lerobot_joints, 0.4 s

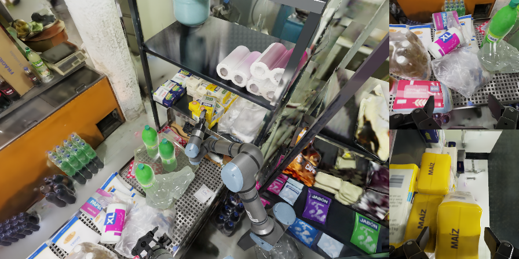R joints 83 -51 92 -215 -149 -85, 694 -435 321, 40 -91 -6, 3 -5 100, 88. L joints 72 -127 112 -103 -81 -15, 374 313 418, 49 1 -87, -1 -100 -1, 87. Camera 178 274 1341, 38 -45 -81, -76 -65 0
{"right_j1.pos": 82.6, "right_j2.pos": -51.2, "right_j3.pos": 92.2, "right_j4.pos": -214.7, "right_j5.pos": -148.7, "right_j6.pos": -85.2, "right_grip.pos": 100, "left_j1.pos": 71.9, "left_j2.pos": -126.9, "left_j3.pos": 112.0, "left_j4.pos": -103.1, "left_j5.pos": -81.0, "left_j6.pos": -15.4, "left_grip.pos": 100}

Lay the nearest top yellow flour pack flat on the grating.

{"right_j1.pos": 82.0, "right_j2.pos": -51.0, "right_j3.pos": 91.6, "right_j4.pos": -214.5, "right_j5.pos": -148.1, "right_j6.pos": -85.4, "right_grip.pos": 100, "left_j1.pos": 71.9, "left_j2.pos": -126.9, "left_j3.pos": 112.0, "left_j4.pos": -103.1, "left_j5.pos": -81.0, "left_j6.pos": -15.4, "left_grip.pos": 100}
